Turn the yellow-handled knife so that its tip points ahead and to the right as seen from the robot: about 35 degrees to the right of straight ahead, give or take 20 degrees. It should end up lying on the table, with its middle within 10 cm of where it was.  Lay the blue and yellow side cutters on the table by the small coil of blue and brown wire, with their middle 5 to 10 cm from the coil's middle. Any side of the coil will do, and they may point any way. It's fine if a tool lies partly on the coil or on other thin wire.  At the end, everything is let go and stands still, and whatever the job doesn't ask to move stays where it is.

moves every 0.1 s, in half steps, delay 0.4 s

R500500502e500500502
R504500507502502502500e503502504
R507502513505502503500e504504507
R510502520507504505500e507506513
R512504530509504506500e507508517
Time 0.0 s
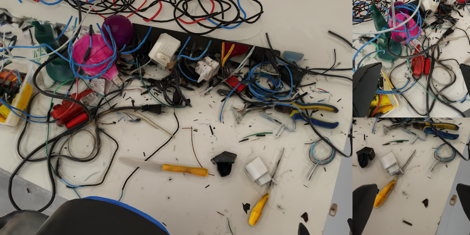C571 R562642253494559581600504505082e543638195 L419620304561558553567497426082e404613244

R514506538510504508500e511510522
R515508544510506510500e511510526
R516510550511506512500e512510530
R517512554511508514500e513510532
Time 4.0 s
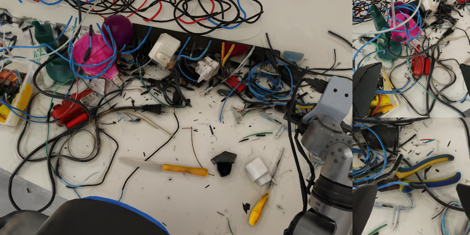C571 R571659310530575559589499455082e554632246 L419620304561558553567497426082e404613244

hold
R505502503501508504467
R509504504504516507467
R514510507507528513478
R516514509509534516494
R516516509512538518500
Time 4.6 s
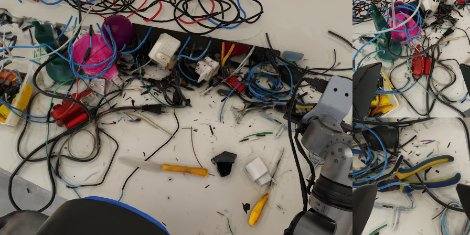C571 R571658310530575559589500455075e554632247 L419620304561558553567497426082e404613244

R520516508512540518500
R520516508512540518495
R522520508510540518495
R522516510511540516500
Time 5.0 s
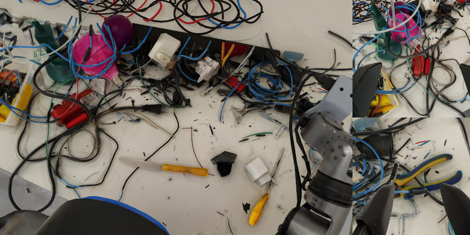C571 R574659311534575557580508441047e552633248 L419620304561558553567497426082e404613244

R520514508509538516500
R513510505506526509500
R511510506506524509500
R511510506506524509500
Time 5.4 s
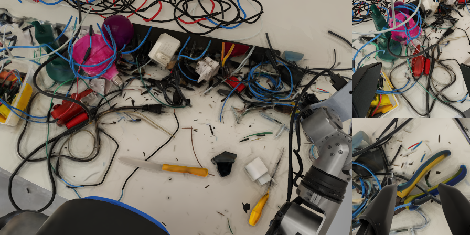C571 R577662313539575554562522425043e549635250 L419620304561558553567497426082e404613244

R511510506506524509500
R511510506506522509493
R507510507506520507493
R507508507506520507500
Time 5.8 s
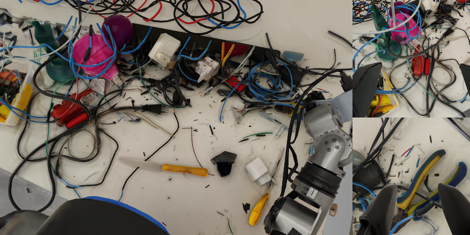C571 R579664315542575550546530416043e547635252 L419620304561558553567497426082e404613244

R506506507505516505500
R506506507503516505500
R506506507503514505500
R503506505503512504500
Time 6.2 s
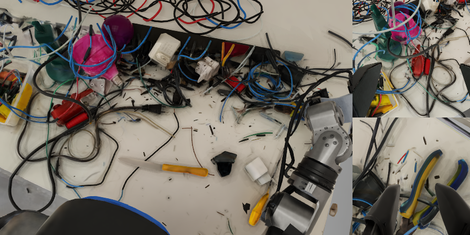C571 R581666315544576547532536412037e546635254 L419620304561558553567497426082e404613244

R503506505503510504500
R502504508503510504500
R503504505503510504500
R503506505502510502500
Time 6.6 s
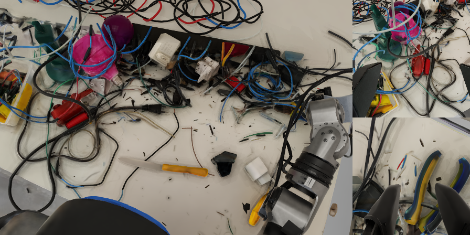C571 R583667316546577544520540410037e545634256 L419620304561558553567497426082e404613244

R503504505502510502500
R502504508502510502500
R502502508502510502500
R504504507502510502500
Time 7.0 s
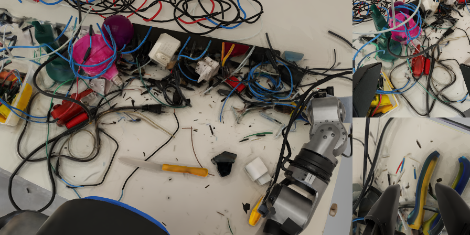C571 R584668317546578543512542410037e545633257 L419620304561558553567497426082e404613244

R503504505502510502500
R503504504500506502500
R501500504
R499498504
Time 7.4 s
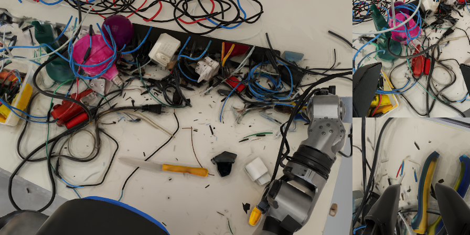C571 R585668317547578541504544411037e544632259 L419620304561558553567497426082e404613244

R501496504
R501494504
R501496504
R500496502
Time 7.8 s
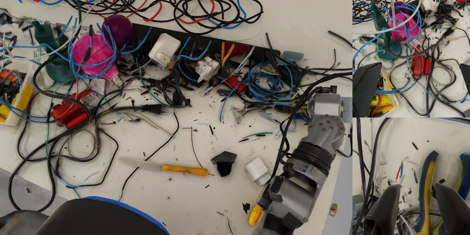C571 R585669318546579540499545411037e544630260 L419620304561558553567497426082e404613244

hold
hold
hold
hold
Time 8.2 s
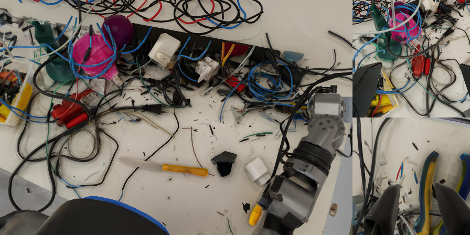C571 R585669318546579540499545411037e544630260 L419620304561558553567497426082e404613244

R498506500500500500495
R500512500500500500495
R500516498
R502516498
R502514500
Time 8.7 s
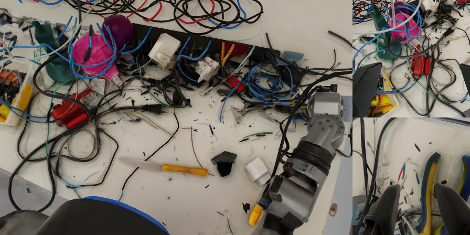C571 R585668318547579540500546411036e544630260 L419620304561558553567497426082e404613244

R502514498
R502508500
R502506502
R502506502
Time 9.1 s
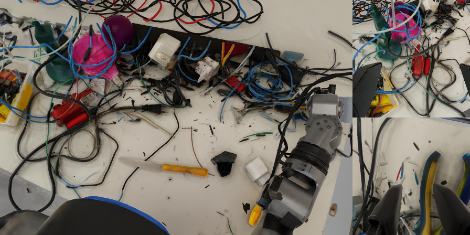C571 R585671318547579540500546411032e544630260 L419620304561558553567497426082e404613244

R502508500
R502504500
R502502500
R502502502
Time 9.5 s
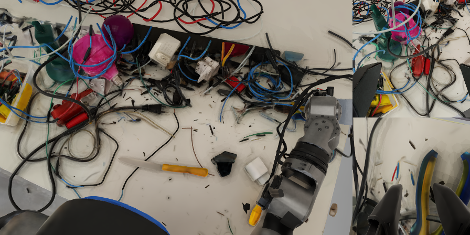C571 R585673318547579540500545411032e544630260 L419620304561558553567497426082e404613244

R502506502
R502508500
R502504500
R502502500
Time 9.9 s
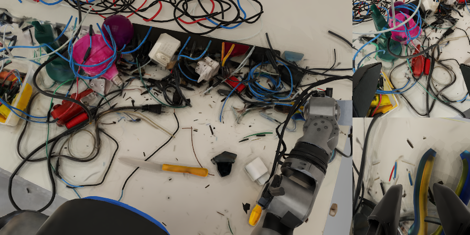C571 R585674318547579540500545411032e544629260 L419620304561558553567497426082e404613244

R502504500500500500493
R502506500500500500493
R502506498500500500492
R504502499502502498495
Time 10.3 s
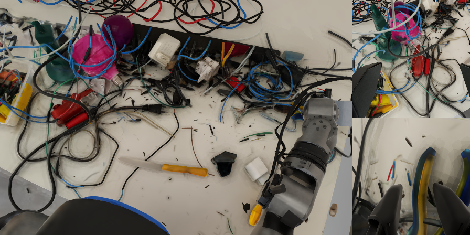C571 R585675318547579540500545411032e544629261 L419620304561558553567497426082e404613244

R502502500502502498476
R502502498500500500478
R502502498500500500485
R500504498500500500485
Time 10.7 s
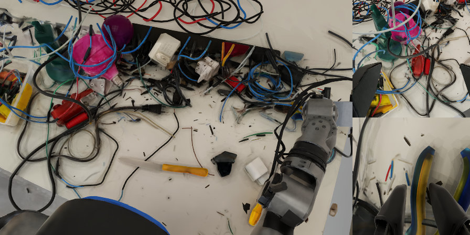C571 R585675318547579540500545411023e544629261 L419620304561558553567497426082e404613244

R502504498500500500485
R500504498
R500504498
R500504498
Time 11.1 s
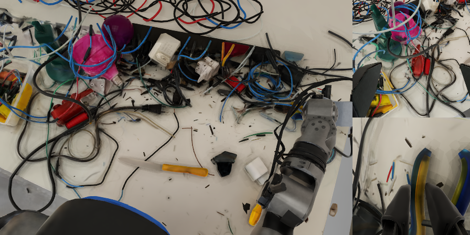C571 R585675318548578540500546411016e544629261 L419620304561558553567497426082e404613244

R500504498
R499504496
R499504496
R500502498
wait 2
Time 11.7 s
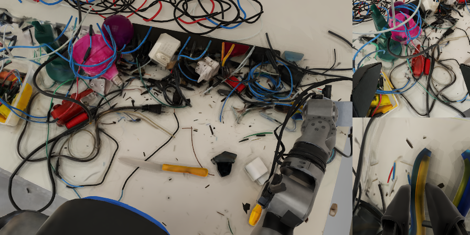C571 R585675318548578541500546411016e544629261 L419620304561558553567497426082e404613244

hold
hold
R499502496498496500490
R496502493498492500490
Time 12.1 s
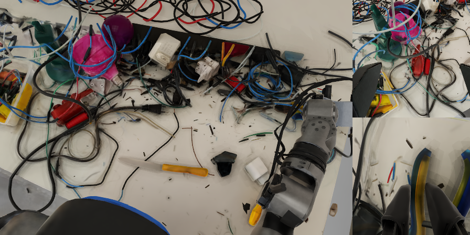C571 R585675318548578541500546411016e544629261 L419620304561558553567497426082e404613244

R498502492500492500490
R498500492500492502490
R498500492500490502490
R498500492500490500490
R496500493500490500490
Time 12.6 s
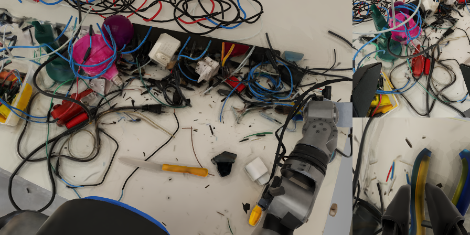C571 R585675318547578542503546411016e544630260 L419620304561558553567497426082e404613244

R497500495498492500490
R498500492498490500490
R498500492500490502490
R496498493500490500490
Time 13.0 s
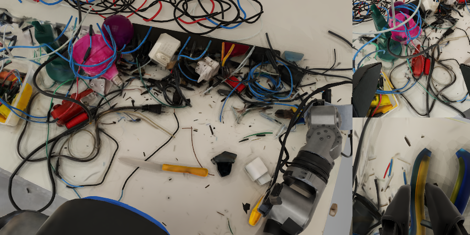C571 R585675316544578545508546412016e545633257 L419620304561558553567497426082e404613244

R496498493500490500490
R497498495500490500490
R498498498500494502490
hold
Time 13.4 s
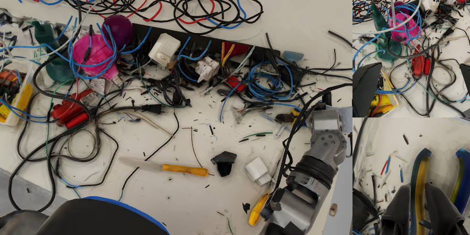C571 R585675315542578547513546412016e546634255 L419620304561558553567497426082e404613244

hold
hold
hold
R498498502500500502514
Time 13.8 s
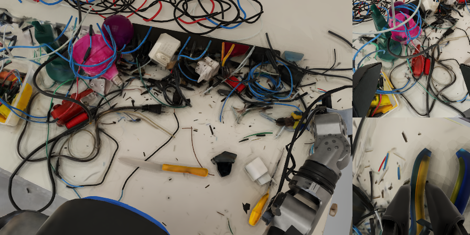C571 R585675314540578548517545413016e546635254 L419620304561558553567497426082e404613244

R499498504500500500513
R499496504502500500510
R503496504
R503486504
R503476505
R501466506
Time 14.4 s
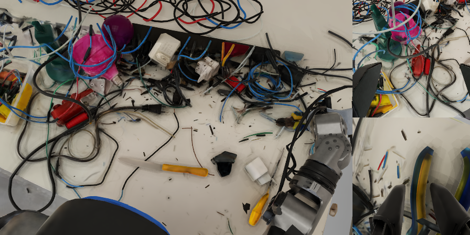C571 R584676314539579548517545412027e547635254 L419620304561558553567497426082e404613244

R500458508502498498500
R502458508
R496460501494488491506
R493460495485480485506
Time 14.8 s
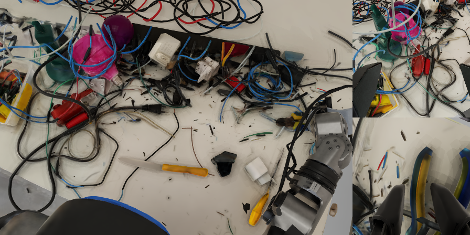C571 R584675314539579547517544412027e547635254 L419620304561558553567497426082e404613244

R488460492480476480507
R486464491478474480505
R489472496487482486500
R491474494487482486505
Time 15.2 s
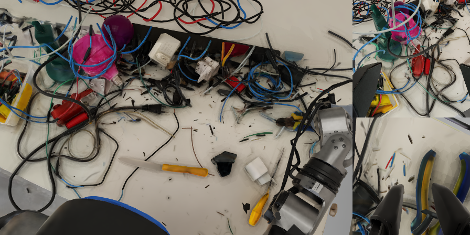C571 R584669313539580545521540411031e547634254 L419620304561558553567497426082e404613244

R488470492485480485505
R489474496489484488500
R489474496487482486505
R488472492485480485505
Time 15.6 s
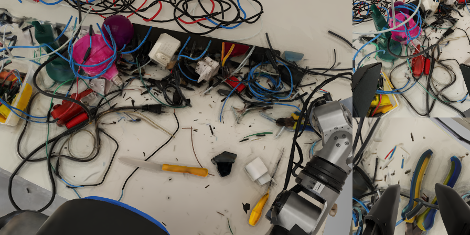C571 R582665311542582540536525410037e548633254 L419620304561558553567497426082e404613244

R491476496487482488500
R491474494487482488505
R488470490485480485505
R491474494489484488500
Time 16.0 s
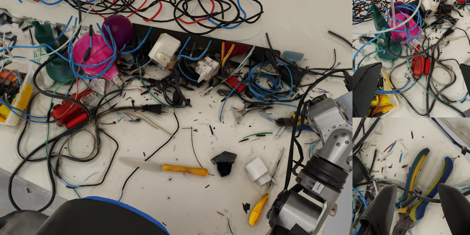C571 R580662309544582536547513413044e548632255 L419620304561558553567497426082e404613244

R494482501497492495500
R497490505
R499492506
R499494506
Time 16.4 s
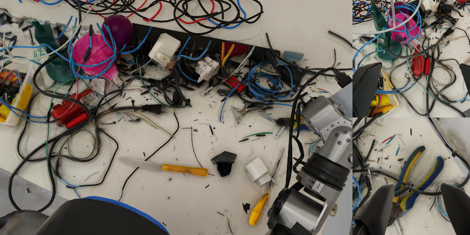C571 R578659307547582533557500418049e548631255 L419620304561558553567497426082e404613244

R499494506
R500496502
R500496502
hold
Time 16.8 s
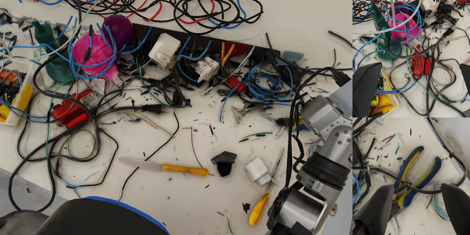C571 R578658306547582532558498419049e548631255 L419620304561558553567497426082e404613244

hold
hold
hold
R493500497498490498500
R487500496496480499500
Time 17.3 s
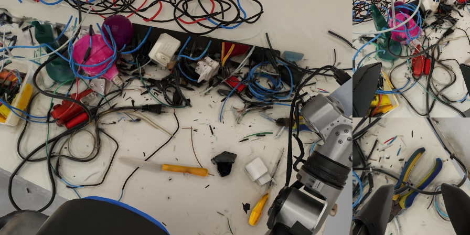C571 R578657307547582533559499419049e548631256 L419620304561558553567497426082e404613244

R478500494496466499500
R474504491494458499500
R470504492492452500500
R468504492492452500500
R465506491490452500500
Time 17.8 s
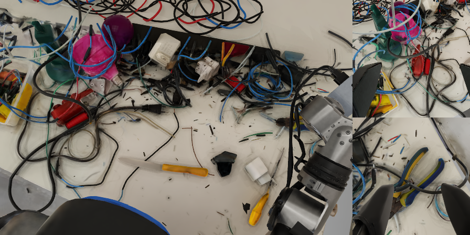C571 R576657307545582536565498424049e549631255 L419620304561558553567497426082e404613244

R465508489492452500500e527486474
R465508489492452500505e529480472
R463510489489452498505
R456512493490450502500
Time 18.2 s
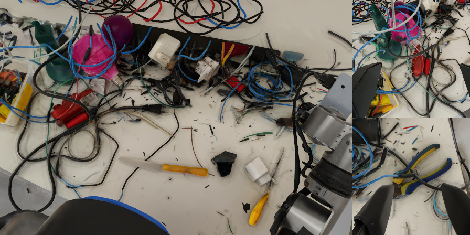C571 R572656305535583543582495444049e551630253 L419620304561558553567497426082e404613244

R467508488489452498500
R473504487491454498500
R469506490491454498500
R471506489491456498500
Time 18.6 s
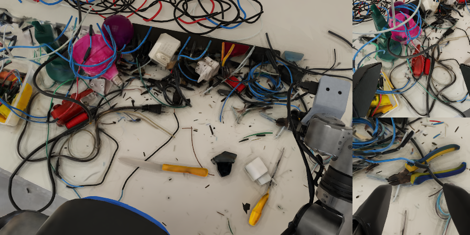C571 R566657304521585549595494470053e555627249 L419620304561558553567497426082e404613244

R472506491493456497500
R474506491491456498500e515452483
R474506491493456497500e511454485
R471510489492456500505
